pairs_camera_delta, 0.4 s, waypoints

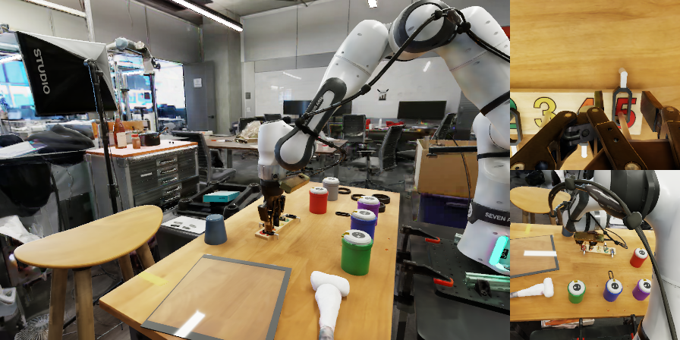R 60 187 873, 3 97 23, -58 20 -79, 36. Camera 426, -1 -97 -23

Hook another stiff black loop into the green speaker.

position x=-8 y=+16 z=+5 rotation rx=+0.3 ry=-0.1 rz=+1.1 grip=+1
